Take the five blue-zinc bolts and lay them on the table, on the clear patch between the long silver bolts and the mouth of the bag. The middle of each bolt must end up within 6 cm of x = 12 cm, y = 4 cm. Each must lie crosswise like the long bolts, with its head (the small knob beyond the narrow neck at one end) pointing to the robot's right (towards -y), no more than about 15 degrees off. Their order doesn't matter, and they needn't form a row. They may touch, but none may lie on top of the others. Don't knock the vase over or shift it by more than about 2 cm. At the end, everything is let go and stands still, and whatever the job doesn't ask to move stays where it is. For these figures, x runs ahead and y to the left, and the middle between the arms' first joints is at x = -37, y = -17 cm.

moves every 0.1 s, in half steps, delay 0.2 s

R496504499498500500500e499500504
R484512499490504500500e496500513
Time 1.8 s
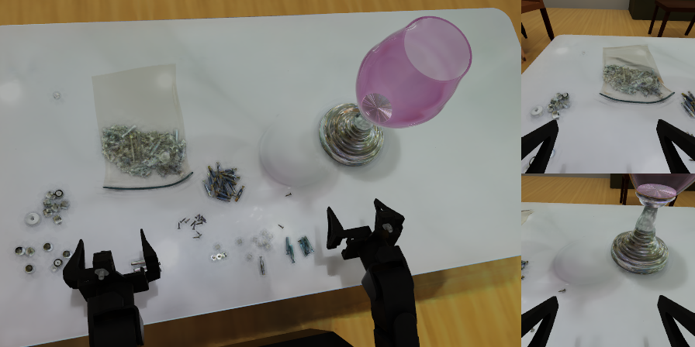C570 R583702303483539590598498520099e616710190 L469700283481536591598498521099e481710166

R465526494480506498500e495500526
R445530490474504497500e493500539
R433530486468504496500e491500553
R431532476466506496500e490498557
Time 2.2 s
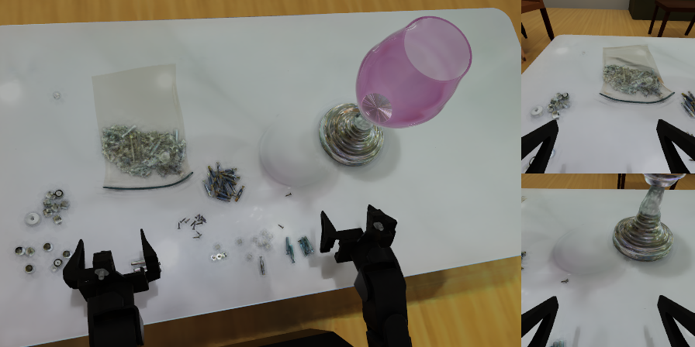C570 R579707300487550586599499516099e615710192 L469700283481536591598498521099e481710166

R427530465466506496500e490496557
R430530457468504496500e490494555
R437524456472502497500e493494552
R450518459476504496500e494494546
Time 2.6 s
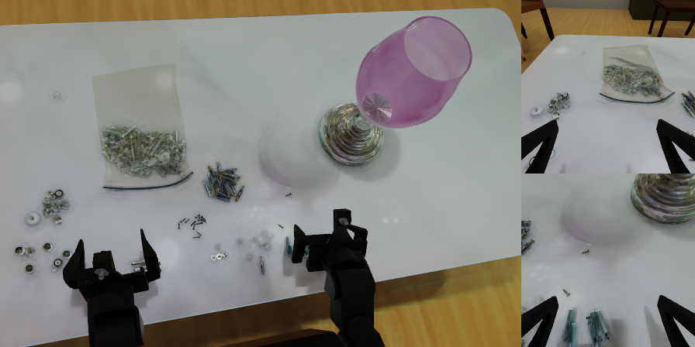C570 R567715292493571570600500510099e613710201 L469700283481536591598498521099e481710166

R463512469484502497500e493494537
R476506486492500499500e497496526
R494502499e500496514
R503498509
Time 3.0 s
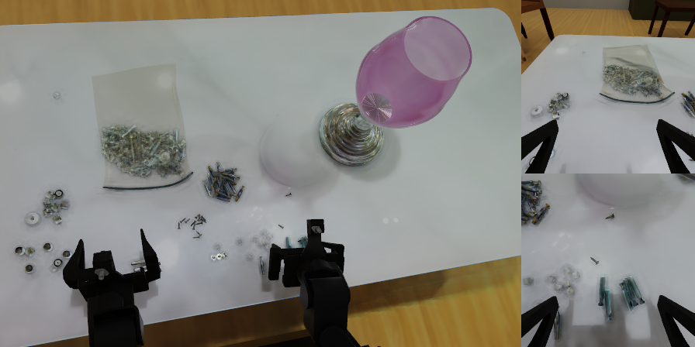C570 R557719283495582557600501507099e612709208 L469700283481536591598498521099e481710166

R505496509
R504496511
R503498507
hold
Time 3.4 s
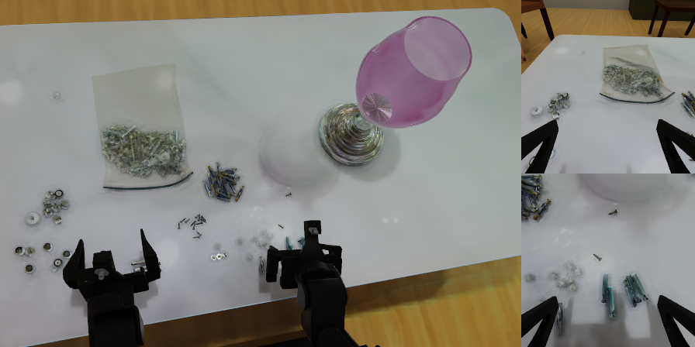C570 R557719283496582557600500507099e612709209 L469700283481536591598498521099e481710166

hold
hold
R497512504500500500460
R495522505500500500460
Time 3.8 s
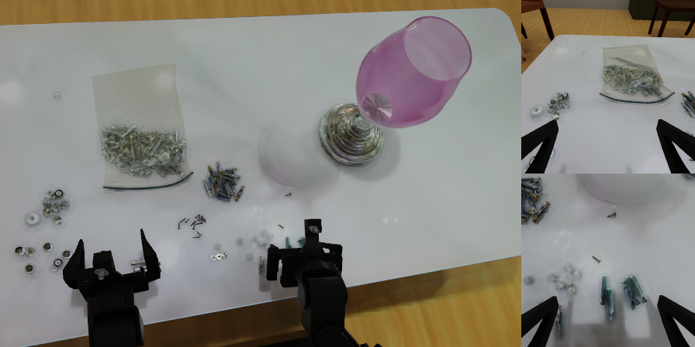C570 R557719283496582557600500507099e612709210 L469700283481536591598498521099e481710166

R496528501498500500460
R492522497496498501466
R493520493495498503482
R493520495498500502494
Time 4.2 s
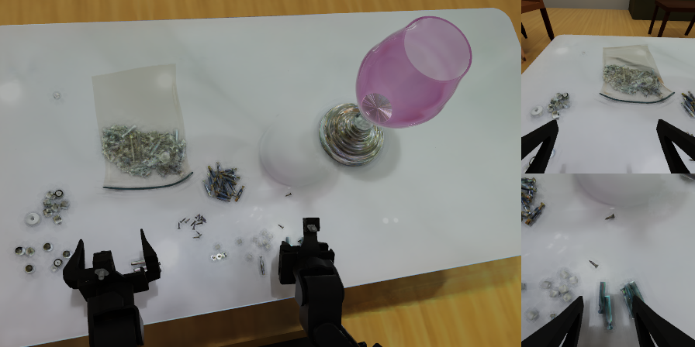C570 R557721285497581559600499507042e612709210 L469700283481536591598498521099e481710166

R495522493e489506482
R493524493e487506479
R492526488495500503500
R491524484493498503500
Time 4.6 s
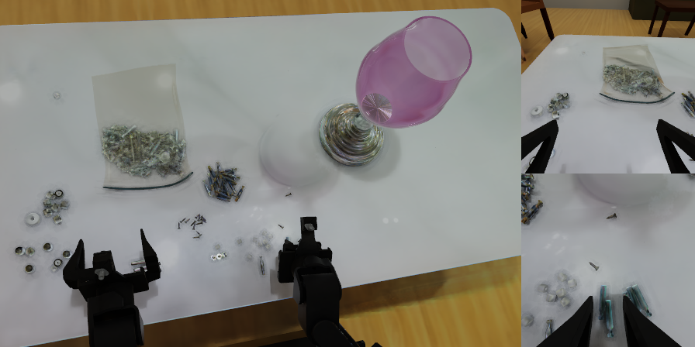C570 R557723286498580559600498507029e612709210 L469700283481536591598498521099e481710166

R489518484493498505500
R493514484495500505500
R492512486495500503500
R493512484493500503500
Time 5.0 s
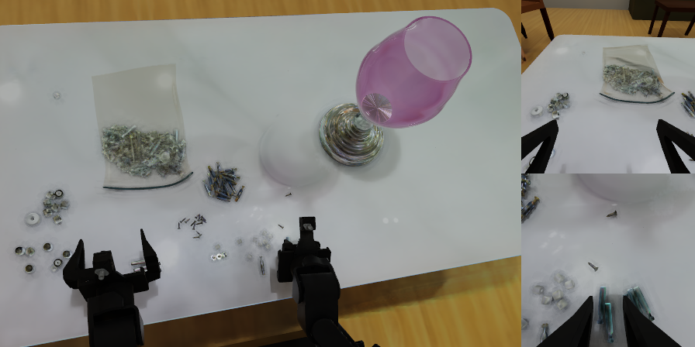C570 R557725287497580559600498508029e611709209 L469700283481536591598498521099e481710166

R493512484495500503500
R492508488
R493506493
R496500499
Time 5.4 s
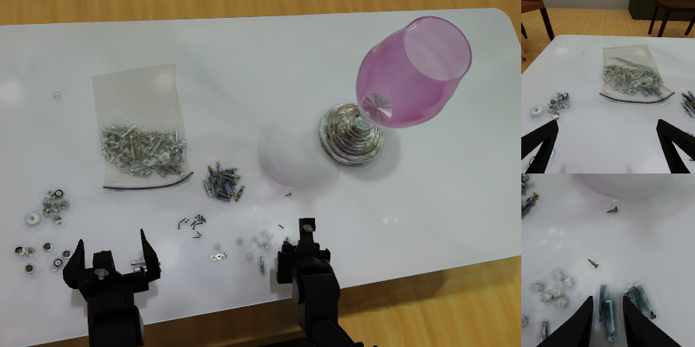C570 R557726285497581558600499508029e611709208 L469700283481536591598498521099e481710166

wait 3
R498500500
R498502498
R498508498
R500514498
R501518496
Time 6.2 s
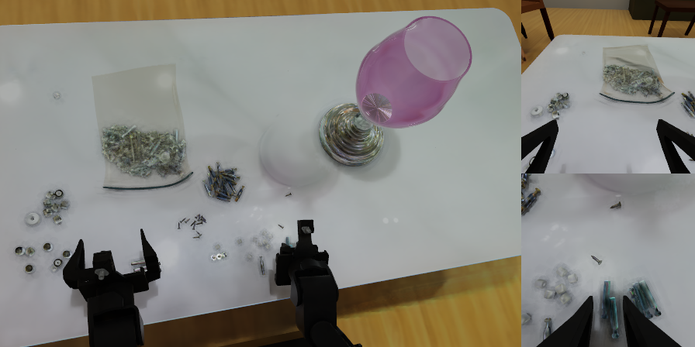C570 R556727285496581558600499508029e611709207 L469700283481536591598498521099e481710166

R501520494
R501516496
R501510494
R501508496
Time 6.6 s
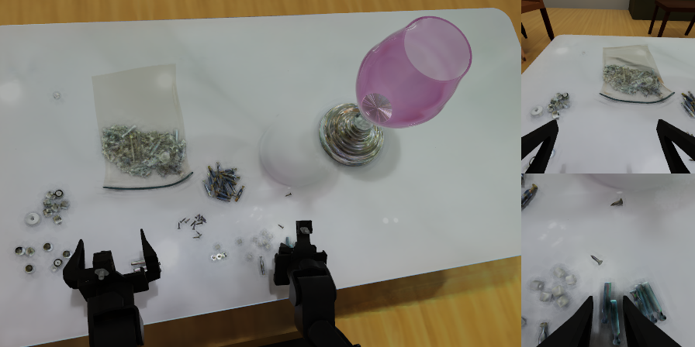C570 R556729285496581558600499508029e611709207 L469700283481536591598498521099e481710166

R501508496
R501508494
R501508494
R501508494
R501508496
R501508494
R501508494496500499471
R501508494496500499471
R505506497498500498484
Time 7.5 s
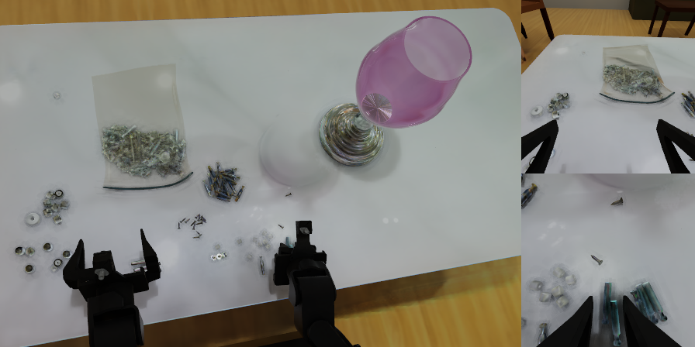C570 R555729285496581558600500508023e610709206 L469700283481536591598498521099e481710166

R509506497498500498490
R507506497498500498490
R507506497498500498491
R507476497
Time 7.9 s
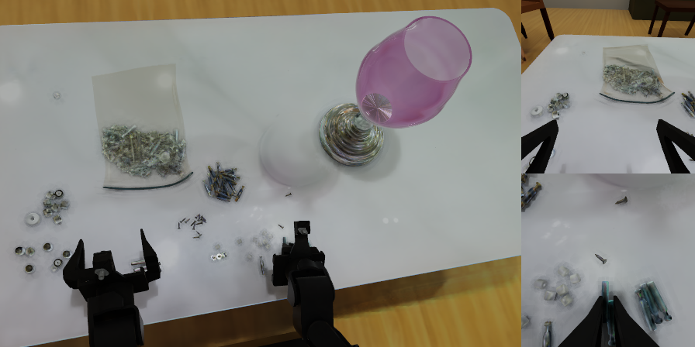C570 R555729285495581558600500508010e610710206 L469700283481536591598498521099e481710166

R507446497
R503448507
R499456518512500502491
R500470520510500502491
R501474516508500499491
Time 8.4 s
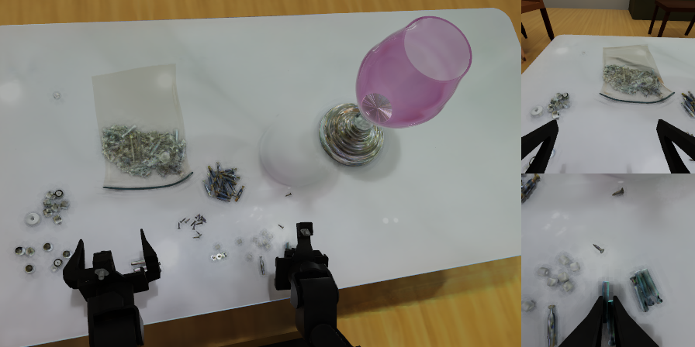C570 R556726282496584553600500508010e610710207 L469700283481536591598498521099e481710166

R501476516508500499491
R501474516508500499491
R500480512
R501488506
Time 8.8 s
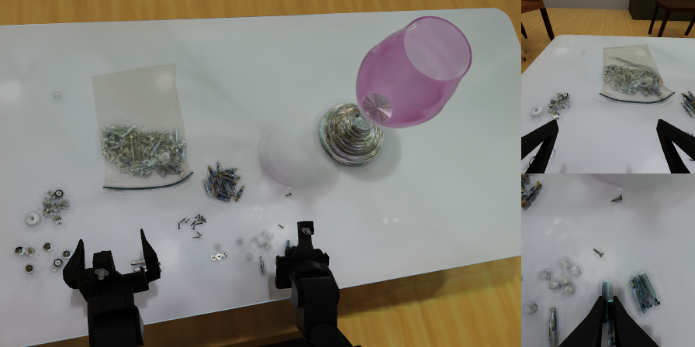C570 R556725283496583555600500507010e610709207 L469700283481536591598498521099e481710166

R504498503
hold
hold
hold
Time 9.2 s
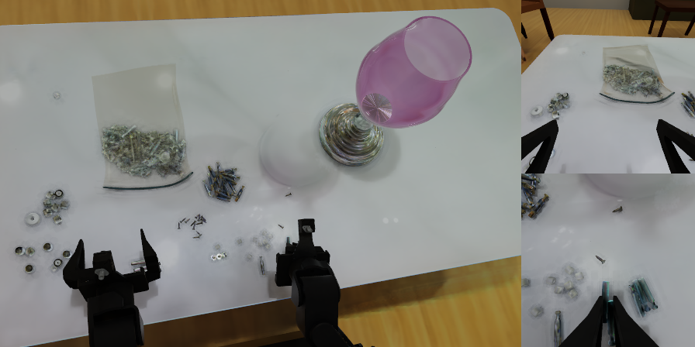C570 R555723284496582557600500508010e610709208 L469700283481536591598498521099e481710166

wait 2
R477492504502484500491 L479500494
R454484508502468500491 L459500491
R439480511504462503491 L438500485
R439482513504464503491 L432502482
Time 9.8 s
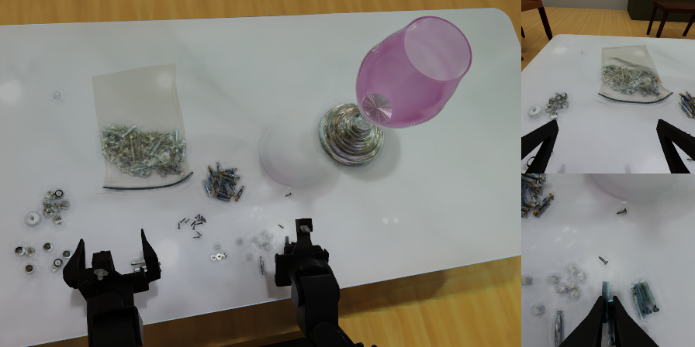C570 R553723284493582557599499515010e610709210 L468699283483536592598497520099e480710166

R439494510502462502491 L436508483
R439500510502462500491 L436510481
R445506511502464498491 L436510481
R441508510500464500491 L436510481
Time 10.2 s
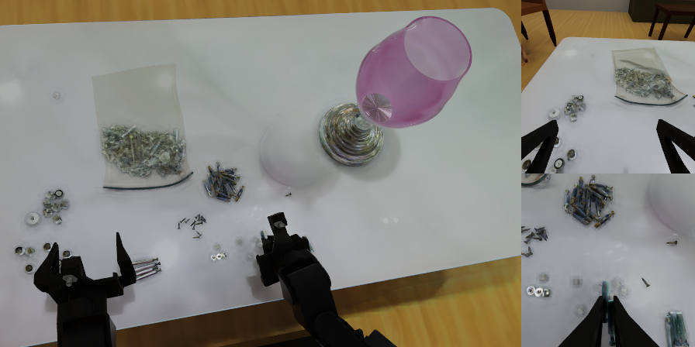C570 R540718287475580555591500542010e611706218 L458698281482535592598497520099e473708164

R443510510500464500491 L436510481
R445510513500464500491 L434510480
R447512513498464500491 L434508480
R445512513500466500491 L434510480
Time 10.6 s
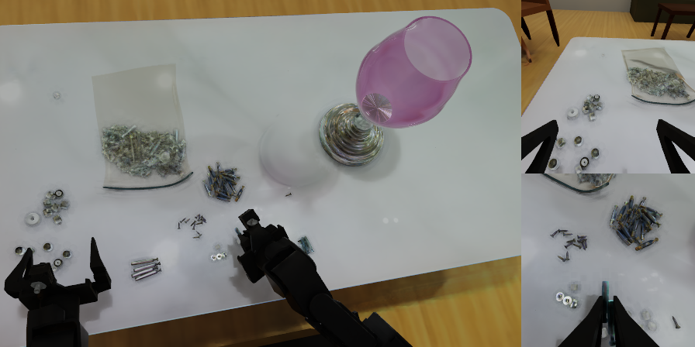C570 R528718288460578548576500565010e611703227 L448698278482535592598497520099e467705161

R445512514500466500491 L436508481
R441514510498464500491 L436510481
R441512512498464500491 L456508486
R439508511498464502491 L475510490
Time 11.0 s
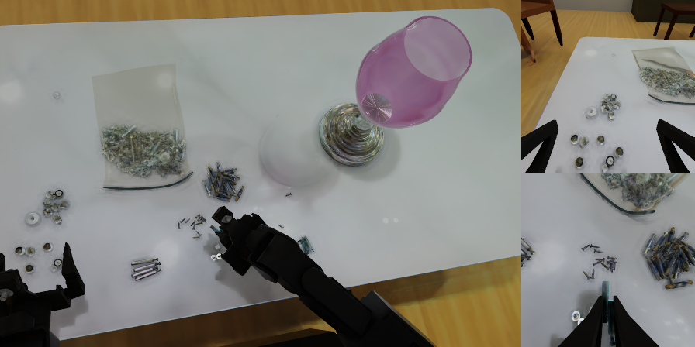C570 R516718290448577537556499583010e609698237 L437698276482535592598497520099e461703158

R437508511498466502491 L493508495
R430508508498464502491 L495506495
R428508505495464503491 L495506495
R432508508496464501491 L495506495
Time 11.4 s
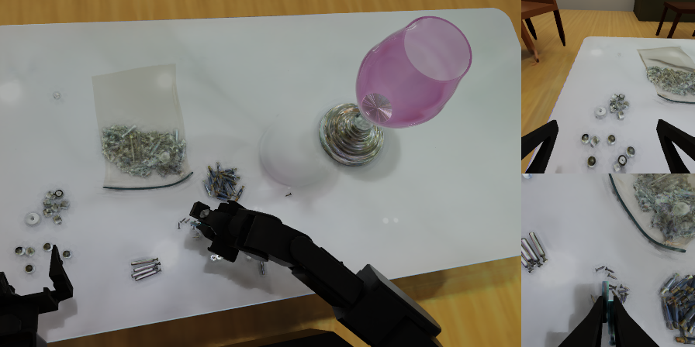C570 R506719293439576523532497595010e605691248 L434699275481536592598498521099e459701157

R433510510496466501491 L495504495
R433512510496466501491 L494502497
R433516508494466501491 L496500499
R440520508494468499491
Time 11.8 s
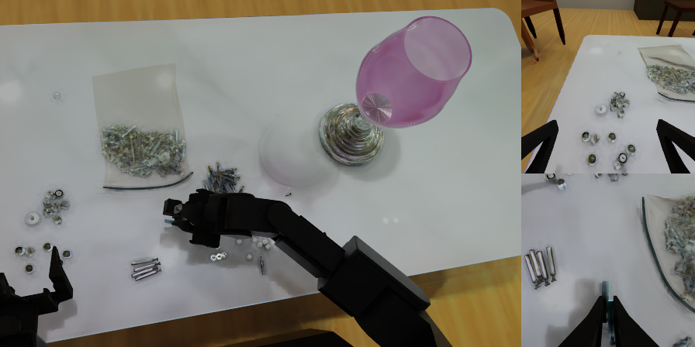C570 R493719295434575505504497600010e595681259 L433699275481536591598498521099e458701157

R462520507494482497491
R473528505497492495491
R476532498496494497491
R474532495495494495491
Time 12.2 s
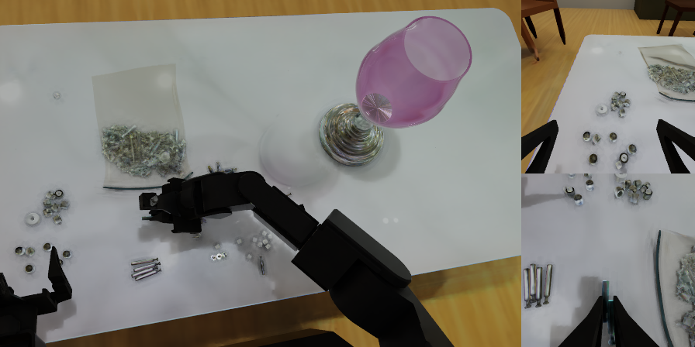C570 R483720297432573491485498599010e581668267 L433700274481537591598498521099e458701157

R470516495498494500491
R476512498498496500491
R489514494e469476503
R493516495
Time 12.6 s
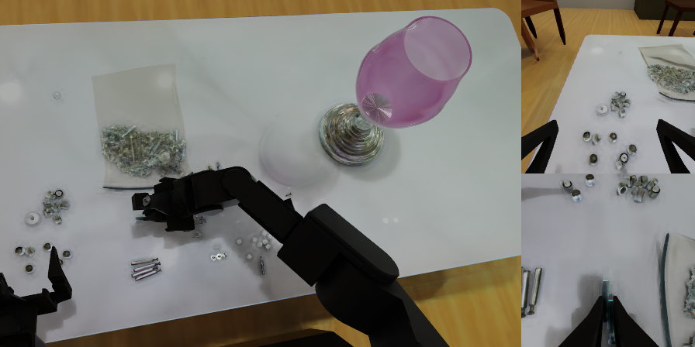C570 R480724297433573488481499598010e573663268 L433699274481537591598498521099e458701157

R493516493
R495518495
R490516490
R486508487
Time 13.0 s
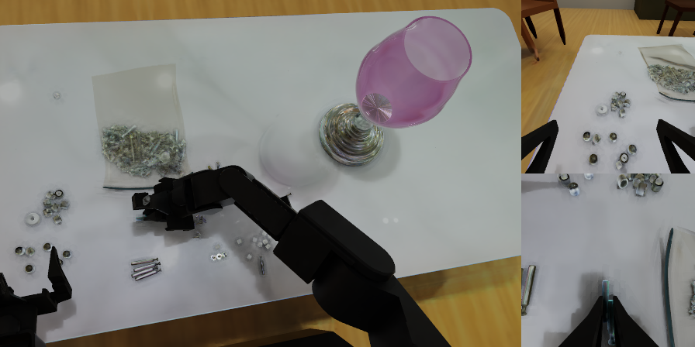C570 R480727298434574487481500598010e570660268 L433699274481537591598498521099e458701157

R490506488
R490506488
R492506488
R492506488
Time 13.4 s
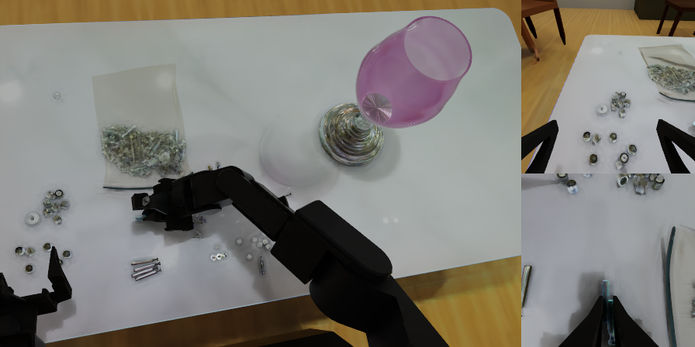C570 R480728298433574487481499598010e569660268 L433699274481537591598498521099e458701157

R492506488
R492504488
R495506491
R499504496
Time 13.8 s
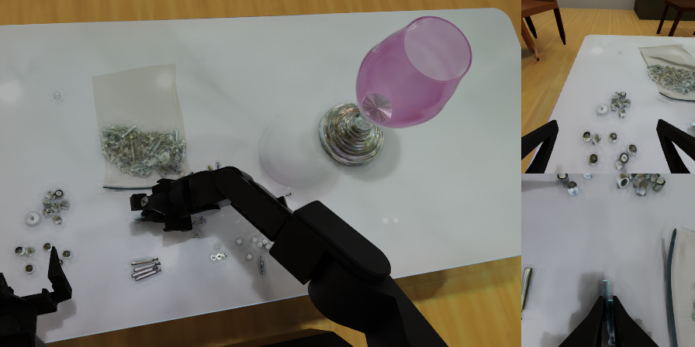C570 R479728297433574487481500598010e568660268 L433699274481537591598498521099e458701157

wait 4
R500474498500500500516
R502444498500500500516
R521442494499504508514
R555464500501510506500
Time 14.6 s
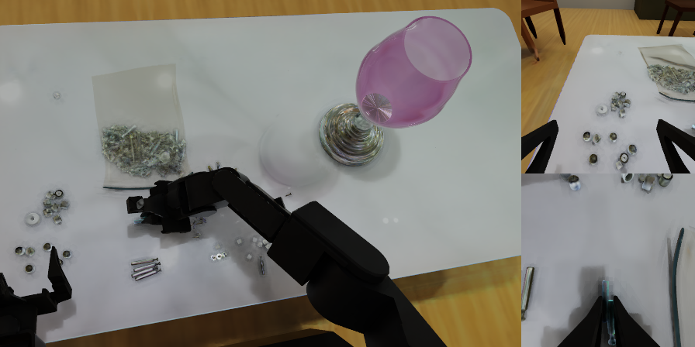C570 R479726296437576487480500598017e570661268 L433699274481537591598498521099e458701157

R577490489499520504500
R574494483499526504500
R564480473499524506500
R559474478501526506500
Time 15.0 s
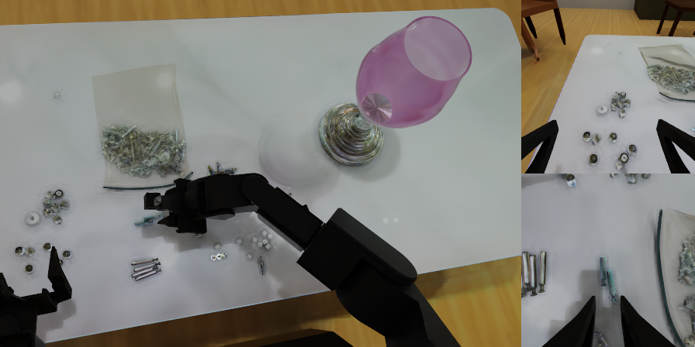C570 R489723297437578495492499600024e586670266 L433699274481537591598498521099e458701157

R564474483501526506500
R570484482501526504500
R574488485500528502500
R572486484500528502500
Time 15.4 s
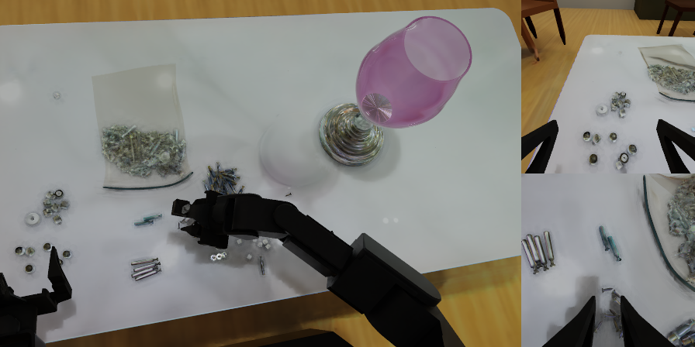C570 R501721294438578508512499599024e602681258 L433699274481537591598498521099e458701157

R573484487502528502500
R575486487502528502500
R576488485502528500500
R575490487502530500500
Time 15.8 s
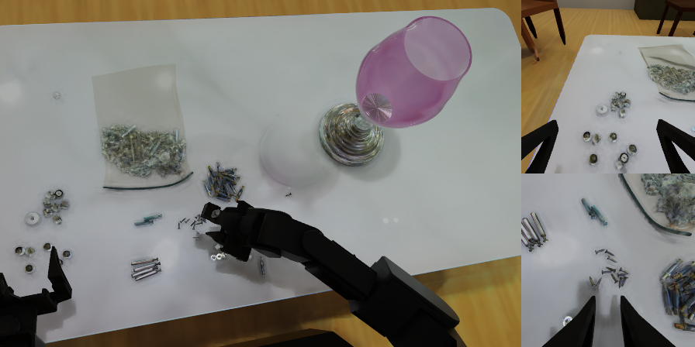C570 R515721292441578520533501594024e614688249 L433699274481537591598498521099e458701157

R573486487502530500500
R578488485500528500500
R577488487500528500500
R579490490500530498500
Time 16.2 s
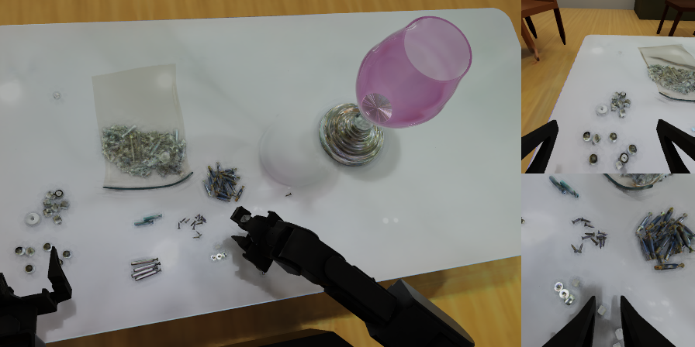C570 R528721290449580532553500585024e623693240 L433699274481537591598498521099e458701157

R577490487500530500500
R575490487500528500500
R579494488500530500500
R579496490500530500500
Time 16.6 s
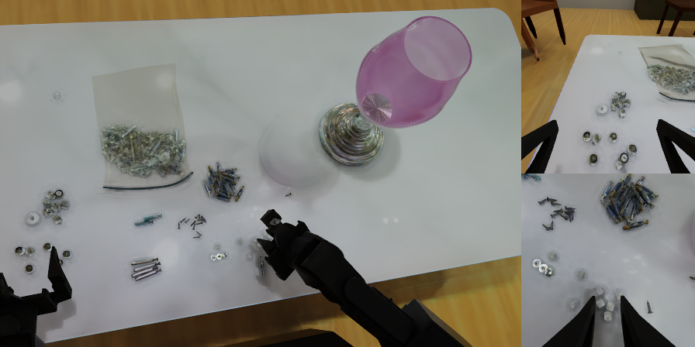C570 R542721288458581541570500572024e630696230 L433699274481537591598498521099e458701157

R550496491500516500500
R544498492500514498500
R547498498500520498500
R550504491500520500500
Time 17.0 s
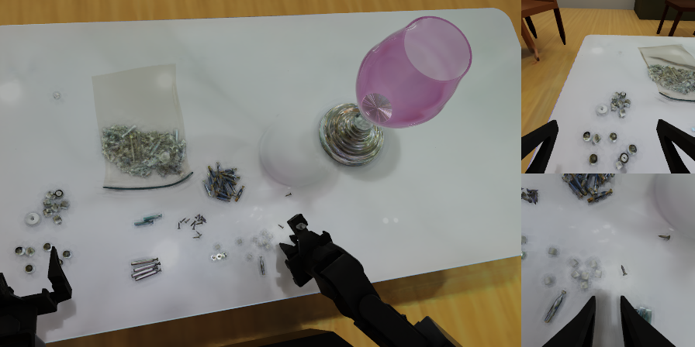C570 R553722286466582546581500559024e635697223 L433699274481537591598498521099e458701157

R536504492500510500500
R529502495500506500500
R530500501
R529504497502504500500
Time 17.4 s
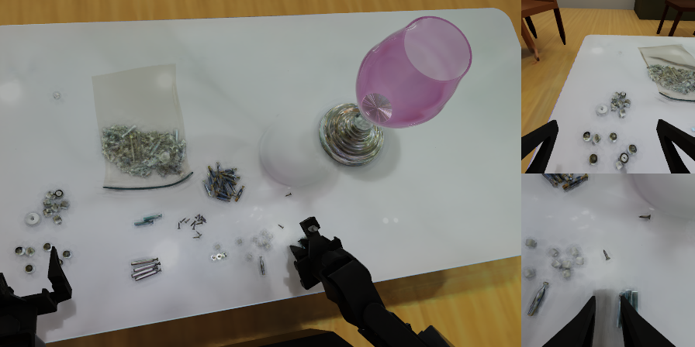C570 R559724285471582548586500551024e636698218 L433699274481537591598498521099e458701157

R529506497
R523504496500504500500
R525504498
R525506496500504500500
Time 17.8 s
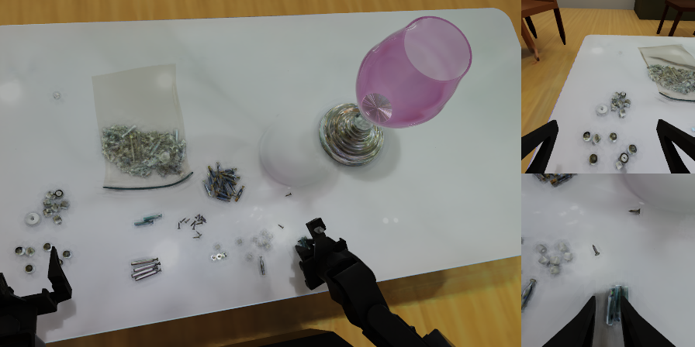C570 R563725285472582550587500549024e638698216 L433699274481537591598498521099e458701157

R525506496
R519502497
R514498500
R512496500
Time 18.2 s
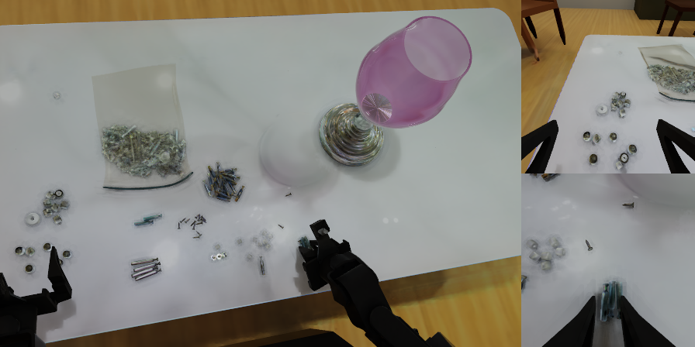C570 R565726285473582551588499548024e640697215 L433699274481537591598498521099e458701157

R512496500
R512496500
R512496500
R510498500
R502498498
hold
